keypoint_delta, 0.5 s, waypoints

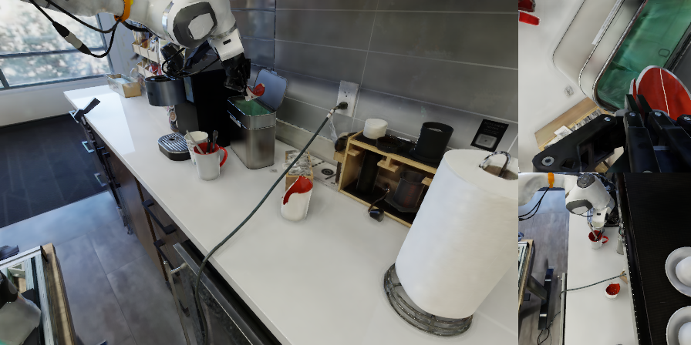R -46 238 865, 26 89 38, 44 -46 77, 5. Camera 530, 0 54 84, 100 0 0

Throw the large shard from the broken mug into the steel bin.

R491521554509497500504502492
